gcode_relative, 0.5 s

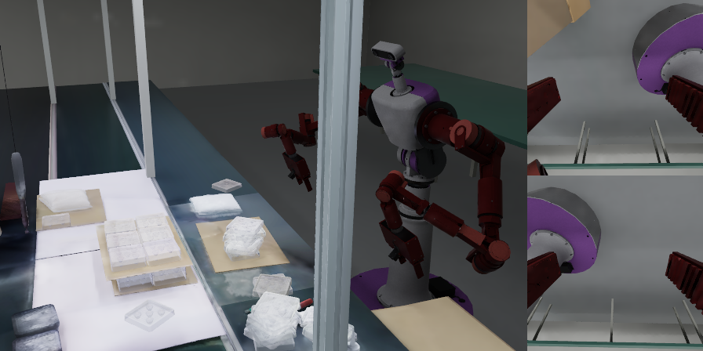R 321 -401 7, -38 1 -92, 1 -100 -2, 92. L 308 411 10, -41 2 -91, -4 -100 -1, 92. Base. Camera 1305 1708 900, -33 -88 -34, -94 35 0

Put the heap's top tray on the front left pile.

M100 (base) 4.7 -24.9 0.0
